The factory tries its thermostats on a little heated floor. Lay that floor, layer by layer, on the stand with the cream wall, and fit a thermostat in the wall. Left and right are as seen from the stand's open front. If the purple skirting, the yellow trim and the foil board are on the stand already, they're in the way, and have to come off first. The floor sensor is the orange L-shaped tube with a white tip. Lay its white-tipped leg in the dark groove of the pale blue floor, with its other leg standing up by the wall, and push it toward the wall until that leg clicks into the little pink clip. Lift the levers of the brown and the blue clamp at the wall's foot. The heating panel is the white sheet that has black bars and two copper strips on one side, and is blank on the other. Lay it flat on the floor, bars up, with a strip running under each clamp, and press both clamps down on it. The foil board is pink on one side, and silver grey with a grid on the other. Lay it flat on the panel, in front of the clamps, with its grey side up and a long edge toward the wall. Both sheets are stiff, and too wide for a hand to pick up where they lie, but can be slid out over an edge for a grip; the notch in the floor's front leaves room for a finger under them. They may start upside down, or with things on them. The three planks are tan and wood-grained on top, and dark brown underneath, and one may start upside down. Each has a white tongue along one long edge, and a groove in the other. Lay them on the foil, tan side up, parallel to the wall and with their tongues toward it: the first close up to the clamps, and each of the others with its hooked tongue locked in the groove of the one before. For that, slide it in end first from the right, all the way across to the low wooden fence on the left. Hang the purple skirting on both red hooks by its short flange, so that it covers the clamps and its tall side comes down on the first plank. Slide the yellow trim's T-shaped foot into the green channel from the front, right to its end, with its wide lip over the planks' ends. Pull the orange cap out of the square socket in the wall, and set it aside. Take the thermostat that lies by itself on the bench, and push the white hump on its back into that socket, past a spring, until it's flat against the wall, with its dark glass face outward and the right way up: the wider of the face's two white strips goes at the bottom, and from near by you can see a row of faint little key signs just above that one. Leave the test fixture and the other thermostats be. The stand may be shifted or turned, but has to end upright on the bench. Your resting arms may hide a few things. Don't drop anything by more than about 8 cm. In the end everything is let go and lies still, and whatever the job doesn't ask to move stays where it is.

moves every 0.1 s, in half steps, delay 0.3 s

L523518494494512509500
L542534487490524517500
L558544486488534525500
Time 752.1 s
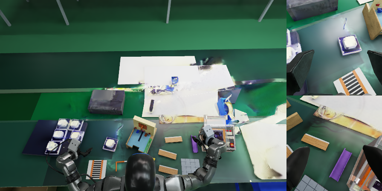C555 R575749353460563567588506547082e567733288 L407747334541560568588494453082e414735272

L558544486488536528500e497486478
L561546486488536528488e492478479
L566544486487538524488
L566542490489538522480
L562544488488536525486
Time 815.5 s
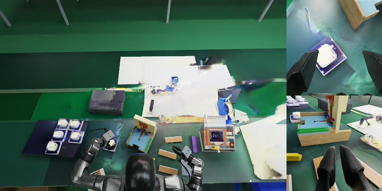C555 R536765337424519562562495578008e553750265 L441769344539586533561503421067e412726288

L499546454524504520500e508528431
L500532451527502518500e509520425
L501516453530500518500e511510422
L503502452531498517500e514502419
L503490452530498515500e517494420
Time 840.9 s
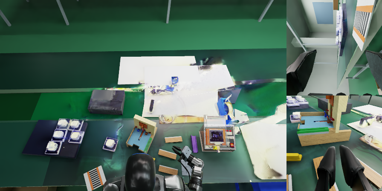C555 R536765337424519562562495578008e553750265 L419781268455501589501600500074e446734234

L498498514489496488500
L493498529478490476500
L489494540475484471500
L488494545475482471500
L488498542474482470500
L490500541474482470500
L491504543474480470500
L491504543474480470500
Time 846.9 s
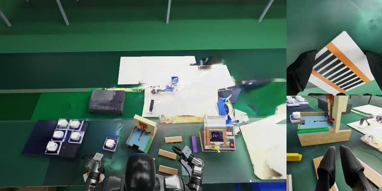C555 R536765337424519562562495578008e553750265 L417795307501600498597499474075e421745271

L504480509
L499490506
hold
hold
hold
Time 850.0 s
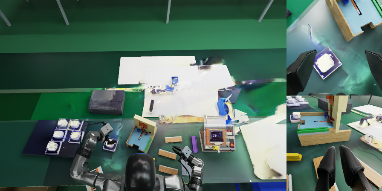C555 R536765337424519562562495578008e553750265 L444752348552580531560491421075e412718294

L505488507
L503490505
L503492505
L503492505
L501494502
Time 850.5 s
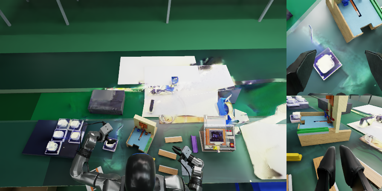C555 R536765337424519562562495578008e553750265 L444752349552579531560491421075e412718294

L500498500
hold
hold
hold
hold
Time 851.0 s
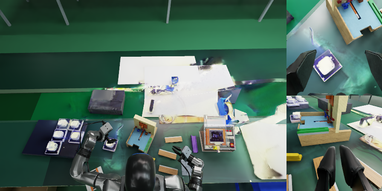C555 R536765337424519562562495578008e553750265 L444750349554578532560491421075e412718294

L499504498e499502498
L498514497501498504500e499506496
L495528496501498509500e498512494
L494542495504500512500e499518491
L490554492505500518500e501524487
L488562489508502521500e499530481
L487566485510502522500e500532476
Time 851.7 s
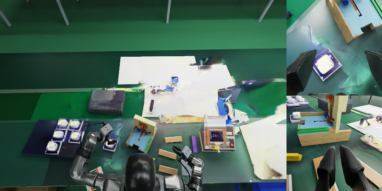C555 R536765337424519562562495578008e553750265 L444754348552579532561492421075e412720293

L485568481513502522500e500534468
L487568478514502524500e501534463
L489564474519502523500e502534457
L489558466520500522500e502532447
L491548462523500523500e505528441
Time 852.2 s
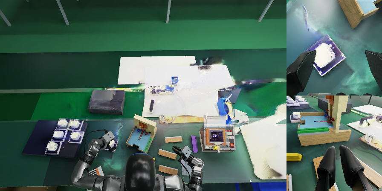C555 R536765337424519562562495578008e553750265 L441770343541585534561502421075e412727287

L491536462525500522500e507522437
L491526460527498520500e509516430
L490516458527496520500e512508426
L492502457529496521500e513500425
L490490458529496521500e516492425
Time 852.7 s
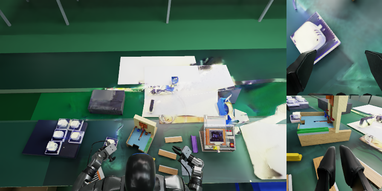C555 R536765337424519562562495578008e553750265 L438784332526586544561520423075e413733274

L490480458528496519500e519484426
L491472462528496519500e519478430
L491466462528494519500e521472436
L491460467525494519500e522470441
L494458470523496518500e522468448
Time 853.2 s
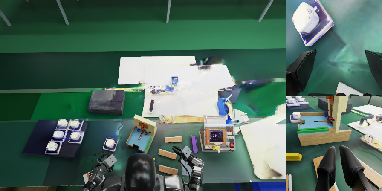C555 R536765337424519562562495578008e553750265 L434785321511579560561542433075e416732257

L494458475520498515500e521468456
L498462477518498515500e520468462
L499466481515498511500e518474470
L504474485510498508500e514480478
L504484488505500504500e510486486
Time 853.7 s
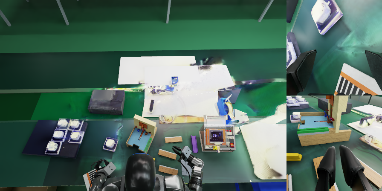C555 R536765337424519562562495578008e553750265 L430778314497569572557561444075e421725246

L507492493e506492491
L507498493
L509500491
L509500491
L509500491
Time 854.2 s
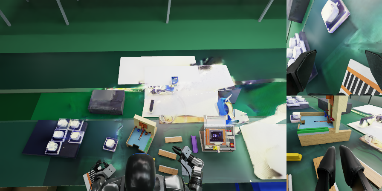C555 R536765337424519562562495578008e553750265 L429774313492564576554567449075e423722242

L507502493
L505504494
L502502496
hold
hold
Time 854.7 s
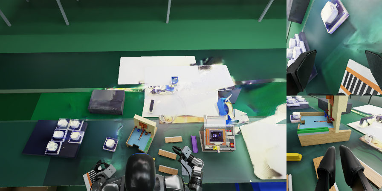C555 R536765337424519562562495578008e553750265 L430774312493564576554567448075e423722242

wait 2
L500502500e500502500
L502508503498500497500e496508505
L504516509495502493500e492514513
L508526514490504490500e486522522
L513534518485504486500e483528531
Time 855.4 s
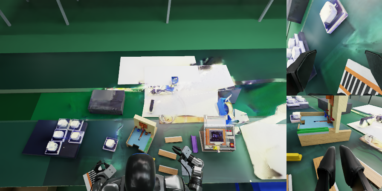C555 R536765337424519562562495578008e553750265 L430774312493565576554567448075e423722242

L515538521481506484500e480532538
L516542526479506483500e479532547
L515542529477508482500e478530552
L517540532475508481500e478528559
L517534535472508481500e478524567
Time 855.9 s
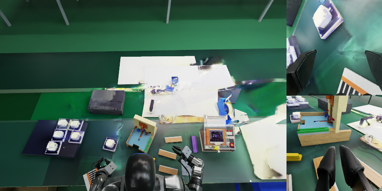C555 R536765337424519562562495578008e553750265 L433779317501569572557559442075e420727248

L516524540472508481500e479518571
L513516542472508481500e481510574
L511504544473508482500e482504576
L509490548473506482500e485496576
L506478547473504482500e488488577
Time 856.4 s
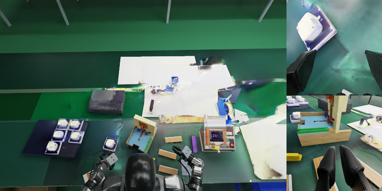C555 R536765337424519562562495578008e553750265 L437784326516579559559540430075e415733262

L506464547476502483500e490480573
L505452545479500481500e493472566
L505442543481500479500e494468561
L504432541483498480500e496464554
L506424537487498478500e499462547
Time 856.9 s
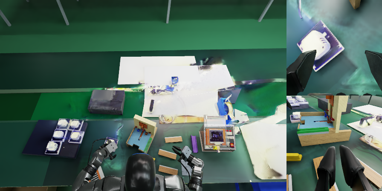C555 R536765337424519562562495578008e553750265 L440780338530585543559519421075e413732279

L509418533490496478500e499460540
L508418529492496479500e499460533
L507420524495496479500e501462526
L507426520496498481500e501466519
L505432518499498481500e500472514
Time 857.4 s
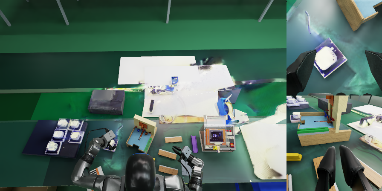C555 R536765337424519562562495578008e553750265 L443765346543584534560502420075e412725290

L503442515500498486500e500476510
L501456512503496490500e499484506
L499468508504496495500e500488503
L497476510505498497500
L496476512508498497500
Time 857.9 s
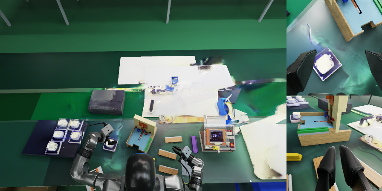C555 R536765337424519562562495578008e553750265 L445754348552580530560491420075e412719294

L496476512508498497500
L496476512508498497500
L498480511506498498500
L499486506
L500494503
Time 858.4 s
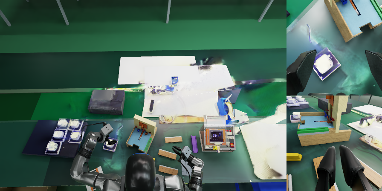C555 R536765337424519562562495578008e553750265 L444753348553579531560490421075e412719294

hold
hold
hold
L503502498499502498500e500502500
L511510495497504492500e502510499
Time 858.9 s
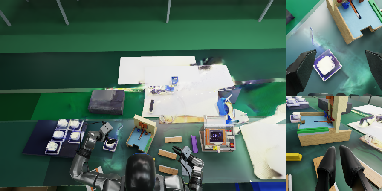C555 R536765337424520562562495578008e553750265 L444751349553578533561492421075e412718294

L524522488497506485500e502522496
L536534482496506476500e503536490
L546538475494508467500e504544485
L551536472494506460500e507550478
L550536467495502455500e507556468
L545532463496494449500e511560456
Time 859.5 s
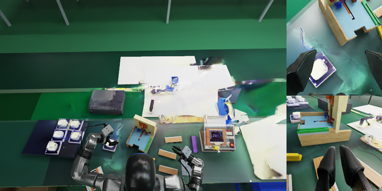C555 R536765337424520562562495578008e553750265 L448756346562573528557482420075e413723292

L538526464498486445500e513560442
L524520464500476444500e518556431
L508514465501468446500e523548421
L490510465502458450500e527540413
L473508465503450456500e532528407
